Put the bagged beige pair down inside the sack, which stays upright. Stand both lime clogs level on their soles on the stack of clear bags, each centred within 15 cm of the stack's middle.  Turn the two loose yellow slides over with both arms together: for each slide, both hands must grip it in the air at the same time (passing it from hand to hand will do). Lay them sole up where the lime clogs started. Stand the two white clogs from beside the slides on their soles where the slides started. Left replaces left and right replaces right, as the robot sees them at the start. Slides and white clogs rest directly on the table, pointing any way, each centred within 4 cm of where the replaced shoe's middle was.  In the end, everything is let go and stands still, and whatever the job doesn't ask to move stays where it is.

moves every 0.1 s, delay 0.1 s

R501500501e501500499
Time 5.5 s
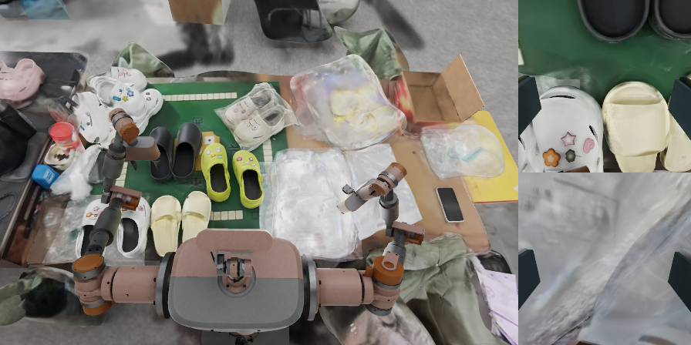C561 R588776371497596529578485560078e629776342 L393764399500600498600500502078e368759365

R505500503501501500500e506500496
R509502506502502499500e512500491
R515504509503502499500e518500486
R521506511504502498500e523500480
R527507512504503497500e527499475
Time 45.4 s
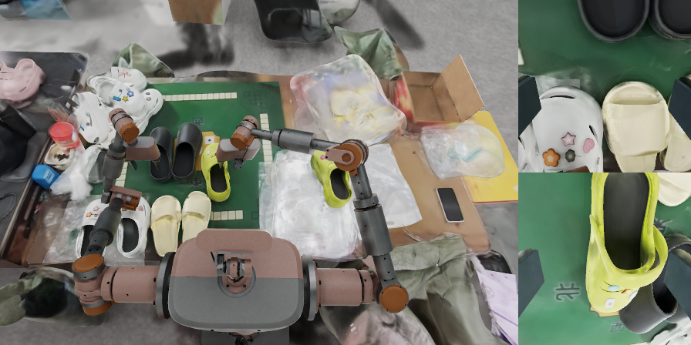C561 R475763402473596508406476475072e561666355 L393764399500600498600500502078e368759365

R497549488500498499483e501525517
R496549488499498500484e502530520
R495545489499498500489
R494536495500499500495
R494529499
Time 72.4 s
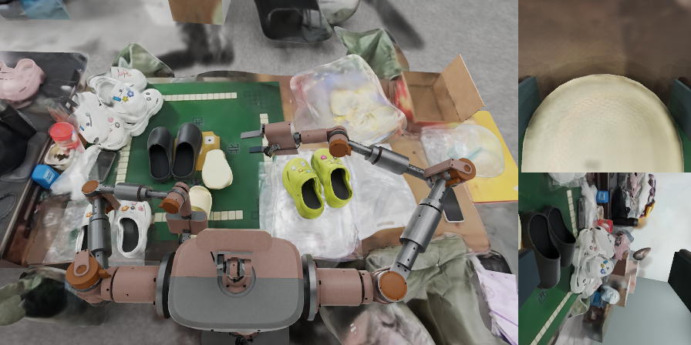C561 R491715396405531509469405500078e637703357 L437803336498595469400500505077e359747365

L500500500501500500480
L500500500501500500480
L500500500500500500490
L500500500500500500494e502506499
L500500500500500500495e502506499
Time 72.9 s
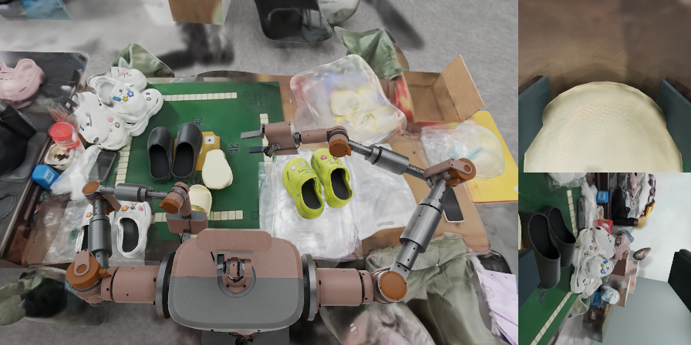C561 R491715396405531509469405500078e637703357 L437803336498595469400500506062e359749365

hold
L500500500500500500506
hold
hold
hold
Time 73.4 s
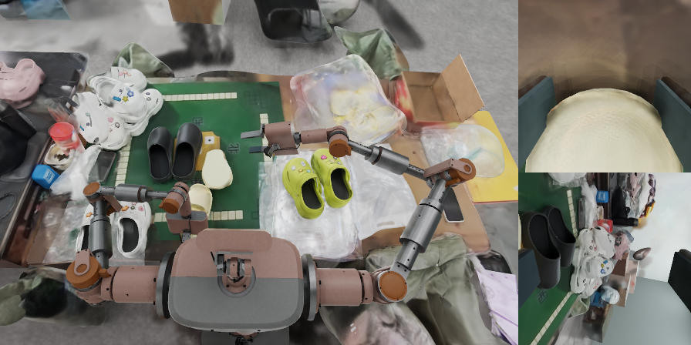C561 R491715396405531509469405500078e637703357 L437803336498595469400500506058e359750364

L500500500500500500520
L500500500500500500520
L500500500500500500506
hold
hold
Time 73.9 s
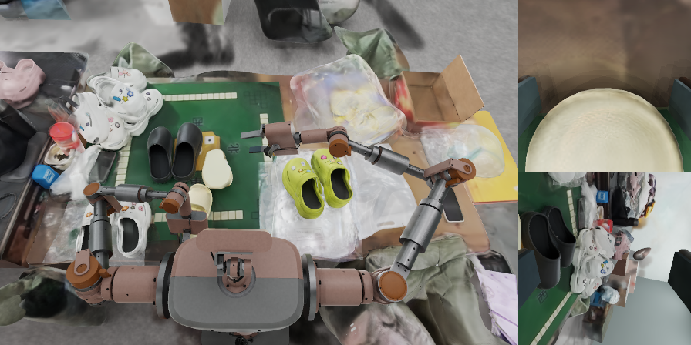C561 R491715396405531509469405500078e637703357 L437803336498595469400500505078e359748365

hold
L500489503
L500478506
L501461509
L502450511
L503443511
L503440508
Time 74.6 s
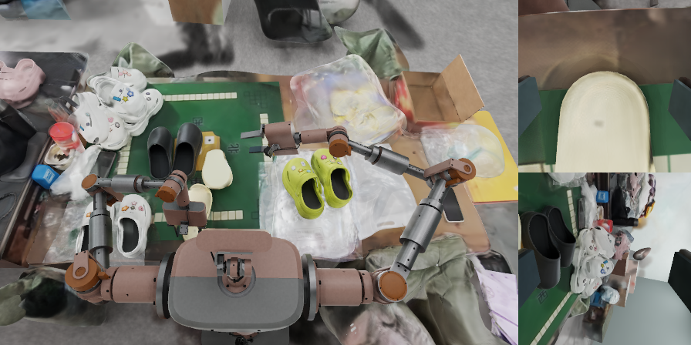C561 R491715396405531509469405500078e637703357 L437783340498595468400500505078e361738368

L502452506
L502464505
L501482502
L501494501
hold
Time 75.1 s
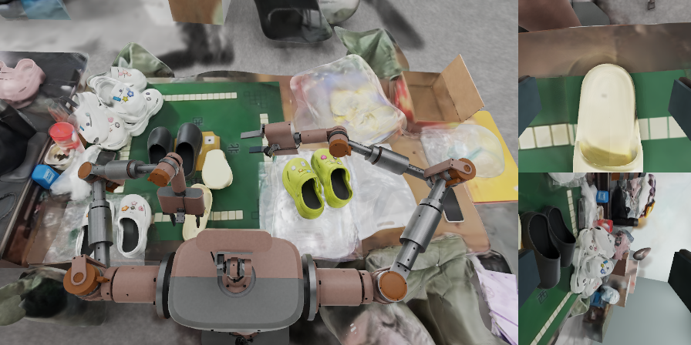C561 R491715396405531509469405500078e637703357 L438768342499595469400500505078e364727371

hold
L499511495
L498523491
L497538485
L496547481
L496550480
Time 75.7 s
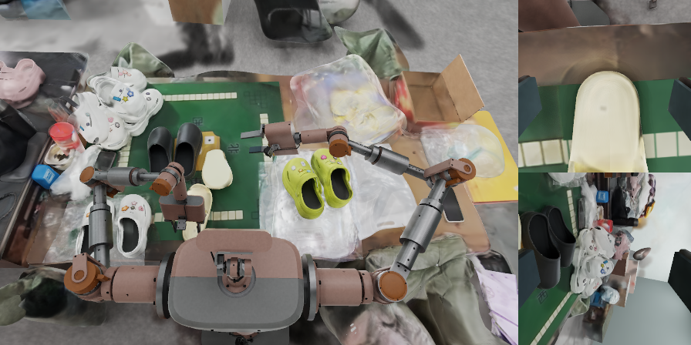C561 R491715396405531509469405500078e637703357 L438781337498595469400500505078e362735369

L496549481500501501500
L497541487
L498533494
L499523498e497523491
L499516498e499520492
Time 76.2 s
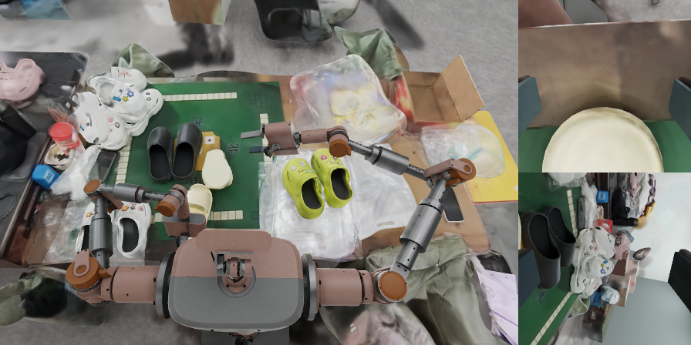C561 R491715396405531509469405500078e637703357 L436800332497595470400499506078e360748365

L500508499
L500503500
hold
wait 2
Le496486504
Le494472508
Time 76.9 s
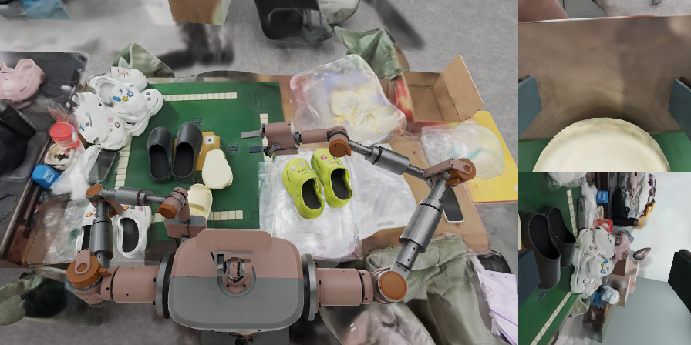C561 R491715396405531509469405500078e637703357 L437802332498595469400500506078e360751364

Le493465509
Le494462508
Le495459508
Le496455508
Le497464506
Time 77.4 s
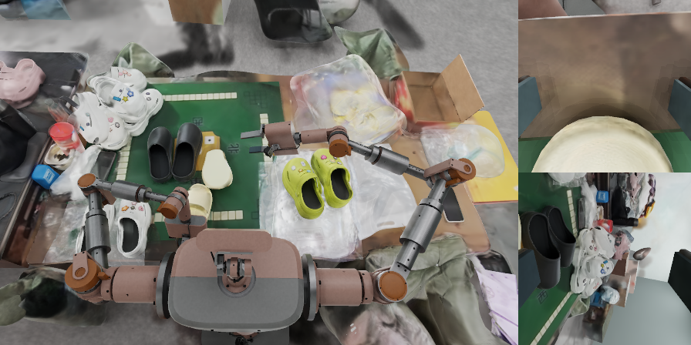C561 R491715396405531509469405500078e637703357 L437802332497595469400499506078e358739367

hold
hold
hold
hold
hold
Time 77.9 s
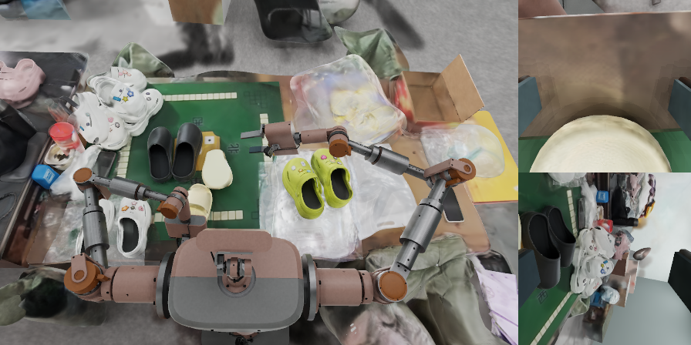C561 R491715396405531509469405500078e637703357 L436802332497595469400499506078e358732368

L501500506
L501501512
L501501516
L501501518e498506498
L501501515e499508498
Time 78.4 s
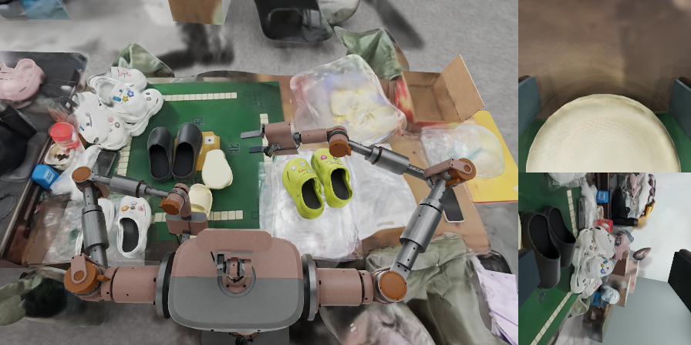C561 R491715396405531509469405500078e637703357 L437803337497595469400499507078e358731368

L502500511
L501500505
hold
L500500500500500499480
L501500501500500499480e500508499
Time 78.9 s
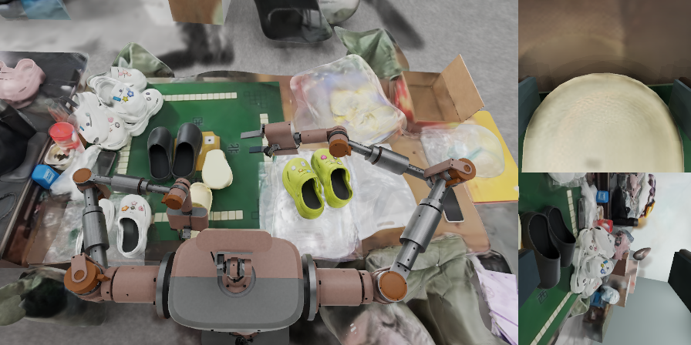C561 R491715396405531509469405500078e637703357 L437803340497595469400500507069e357732368

L501500501500500500489e501507499
L500501500500500500494
L500500500500500500495
L500500500500500500495
L500500500500500500505
hold
L500500500500500500516
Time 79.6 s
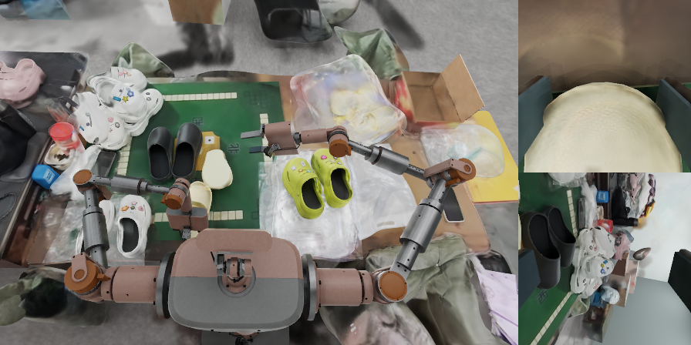C561 R491715396405531509469405500078e637703357 L437803340498595469400500507062e357734368

L500500500500500500516
L500500500500500500506
hold
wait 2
L500489503
L500478506
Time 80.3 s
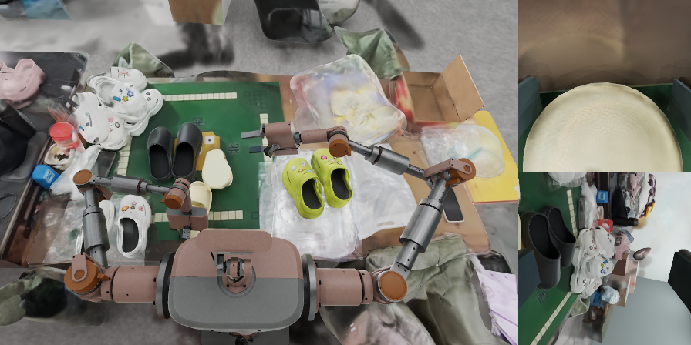C561 R491715396405531509469405500078e637703357 L437802340498595469400500506078e357733368

L502461509
L502449511
L503443510
L503441508e506469503
L502452506e506476502
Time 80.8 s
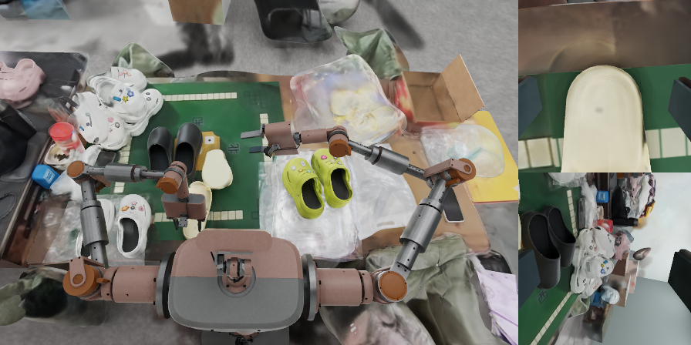C561 R491715396405531509469405500078e637703357 L437780344497595469400499506078e358721369

L502464504
L501482502
L501494501
hold
hold
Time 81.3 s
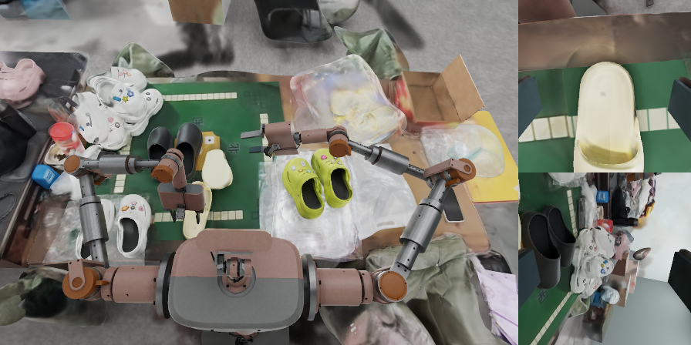C561 R491715396405531509469405500078e637703357 L438768346498595469400500506078e360715370

L499512495
L499523490
L498538484
L497547480500499500500
L497550479
L497549480
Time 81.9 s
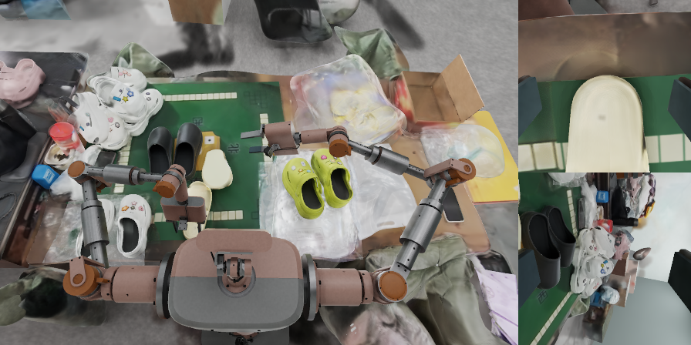C561 R491715396405531509469405500078e637703357 L437786339498595470400500505078e358725369

L497541487e498537494
L498533493e498533494
L500523497
L500516498
L500508499
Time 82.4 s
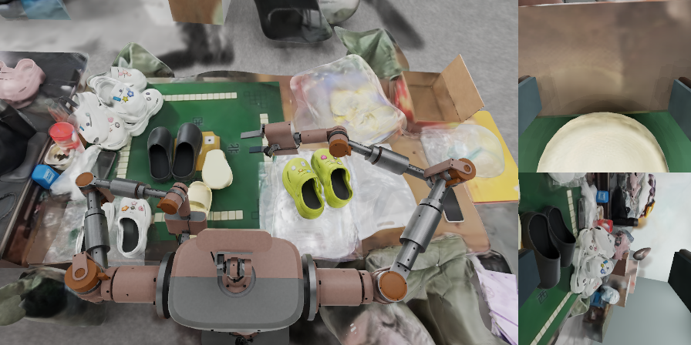C561 R491715396405531509469405500078e637703357 L437801335498595470400500505078e358738367

L499503499
hold
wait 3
L501501506
L501501512
L501501516
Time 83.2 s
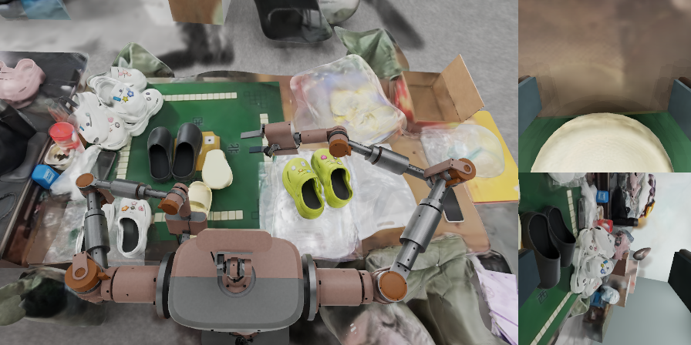C561 R491715396405531509469405500078e637703357 L437802336498595469400500506078e357739367

L501501518
L500500515e501506499
L500500510e501508499
L501500504
hold
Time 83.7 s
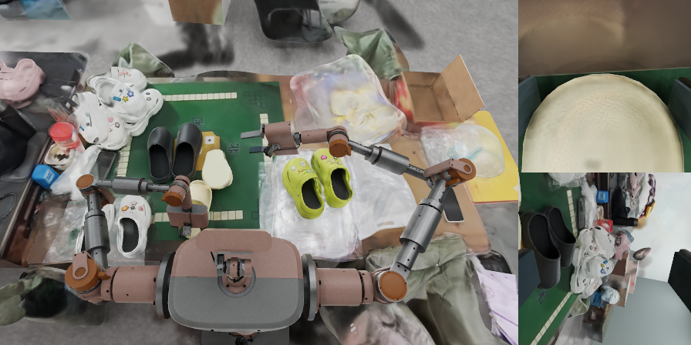C561 R491715396405531509469405500078e637703357 L437803343498595469400500505078e357740366

L500500501500499500480
L500501500500500500480
L500500500500500500489
L500500500500500500489
L500500500500500500489e501505499
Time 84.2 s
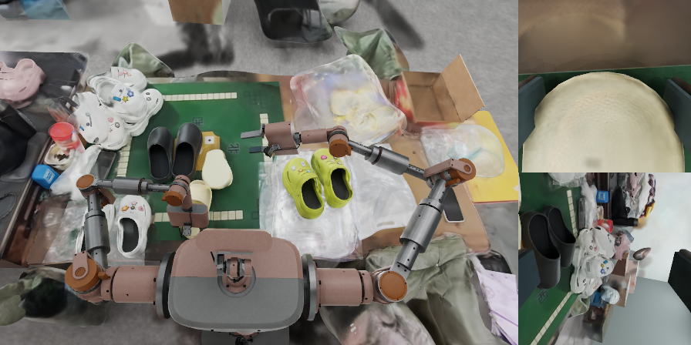C561 R491715396405531509469405500078e637703357 L437803343498595469400500505069e357740366

Le501505499
hold
hold
L500489501500500500493
L500477502500500500494
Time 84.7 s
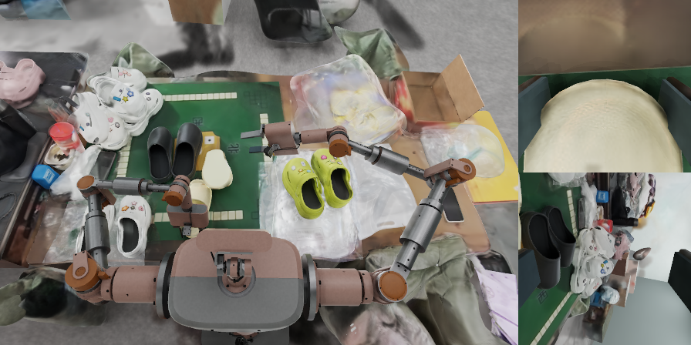C561 R491715396405531509469405500078e637703357 L437802343498595469400500505063e357740366

L500461503
L500450503
L502445506501503498500
L500500500500500500500
L500500500500500500500
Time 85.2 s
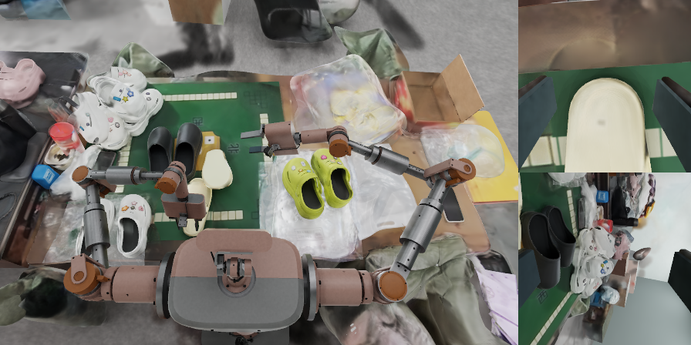C561 R491715396405531509469405500078e637703357 L438785346499595470400501505059e359729369

L499492498
L501490501
hold
hold
L499510498503499500510
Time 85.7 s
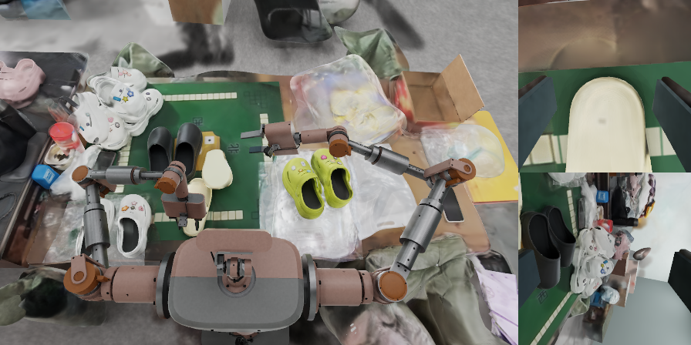C561 R491715396405531509469405500078e637703357 L437783345499595469400501506059e358730369

L499520496506499500510
L499529494507499500512
L499533494507499500509
L499530496503500500500
L499525497e500525494
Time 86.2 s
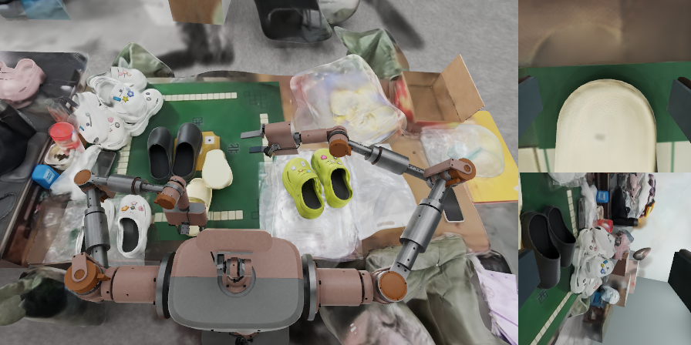C561 R491715396405531509469405500078e637703357 L437796343499598479400500505077e358736368

L499518499e501523495
L499513499
L500507500
L500502500
hold
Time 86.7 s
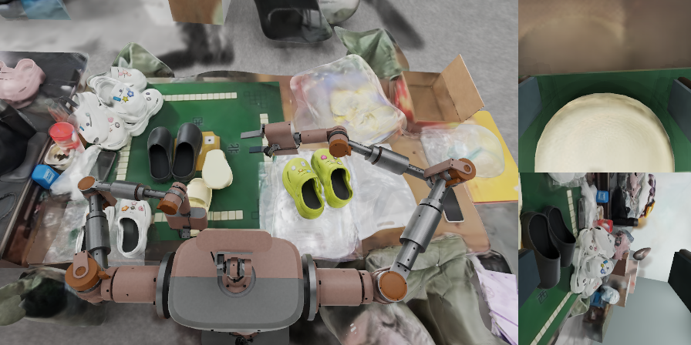C561 R491715396405531509469405500078e637703357 L437802343499598479400500504077e357742366

hold
L500501500
L500502500
L500502500
L500502500
L500502500e502511498
L500502500e503512497
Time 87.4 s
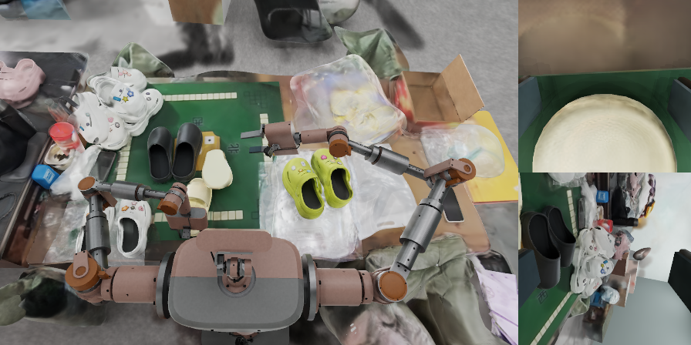C561 R491715396405531509469405500078e637703357 L437803343499598479400500504077e357743366

L501502499
L500502500
L500502500
hold
L500502500e503511497
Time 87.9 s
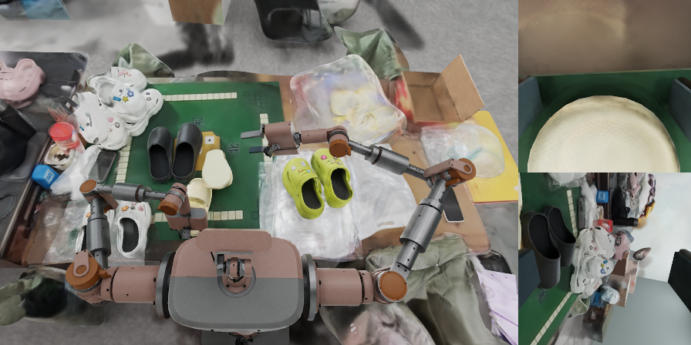C561 R491715396405531509469405500078e637703357 L437803343499598479400500504077e358746365

L500502500e503513497
L501502499
L500502500
L500502500
L500500500
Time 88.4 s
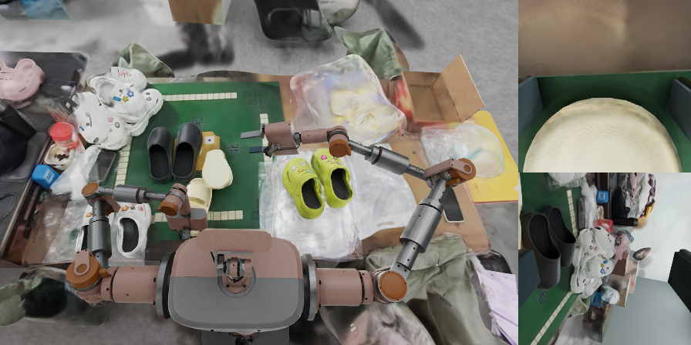C561 R491715396405531509469405500078e637703357 L437804342499598479400500504077e358748364

hold
L500500500
hold
L500499500
L500497500
L500498500
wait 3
Le498485504
Le496471508
Le496464508
Le497462508
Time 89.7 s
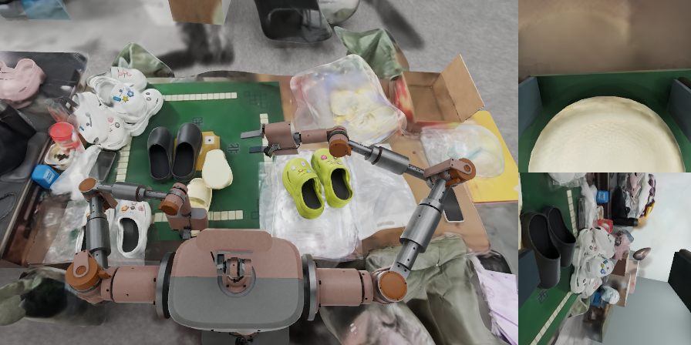C561 R491715396405531509469405500078e637703357 L437804343499598479400500504077e357741366

Le498458508
Le499454507
Le499464505
hold
hold
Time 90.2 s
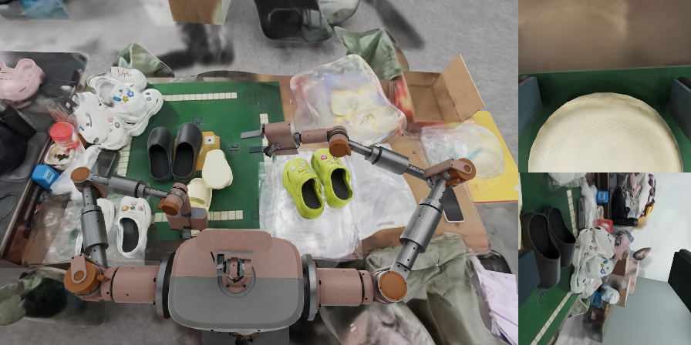C561 R491715396405531509469405500078e637703357 L437804343499598479400500504077e357730368

hold
hold
hold
hold
hold
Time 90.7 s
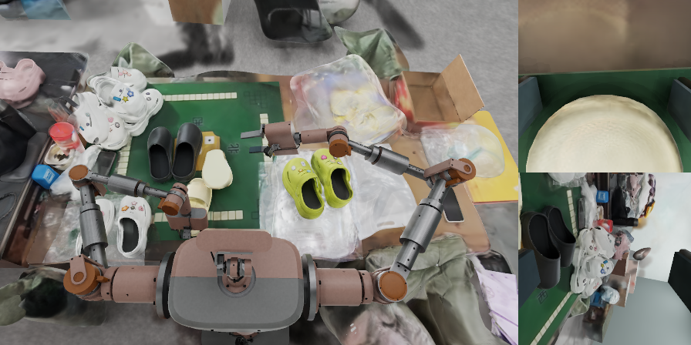C561 R491715396405531509469405500078e637703357 L437804343499598479400500504077e357727368

hold
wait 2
L500500503
L501500506
L501500509
L500500510
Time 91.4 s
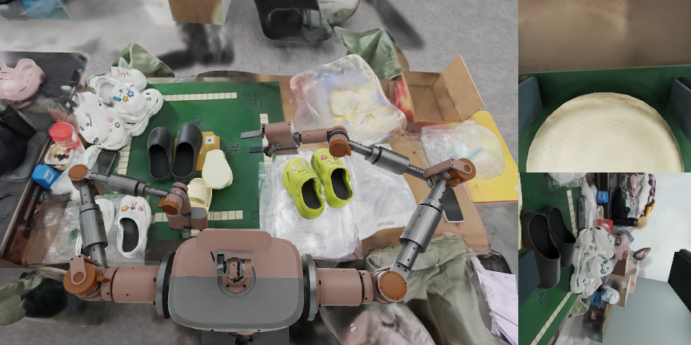C561 R491715396405531509469405500078e637703357 L437804344499598479400500505077e356727368

L500500508e500509499
L500500506e500511499
L501500503
hold
L500500500500499500481
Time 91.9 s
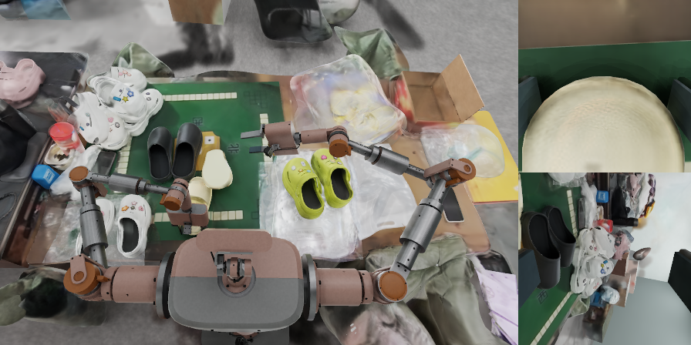C561 R491715396405531509469405500078e637703357 L437804347499598479400500504077e356729368

L500500500501499500481
L500500500501500500491
L500500500500500500493
L500500500500500500494
L500500500500500500495
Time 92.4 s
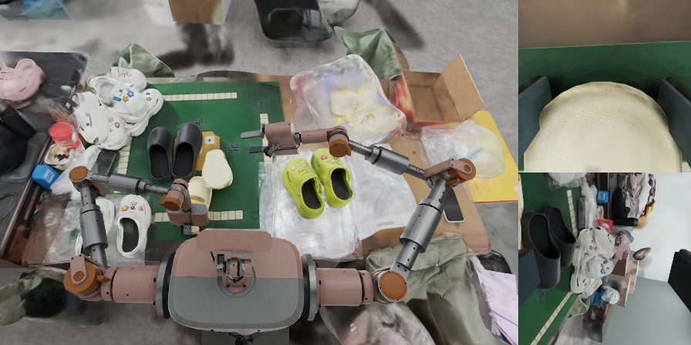C561 R491715396405531509469405500078e637703357 L437804347499598479400500504063e356729368

L500500500500500500495
L500500500500500500505
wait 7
L500500500500500500517
L500500500500500500517
L499500500500505500506
L497500501500510500500
